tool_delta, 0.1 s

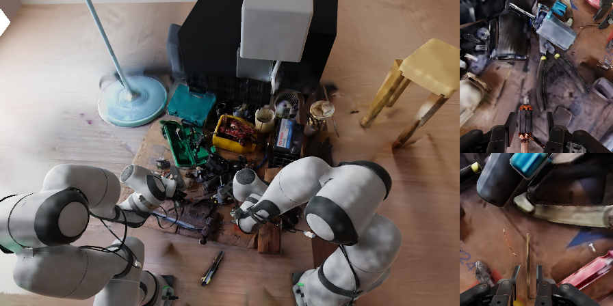R 52 1171 422, 0 100 0, 73 0 68, 23. L -206 1126 468, 46 88 9, 43 -14 -89, 41. Camera 1187, 0 84 54, 100 1 0

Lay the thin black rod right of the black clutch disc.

R501500503500500500499 L500500500500500500501
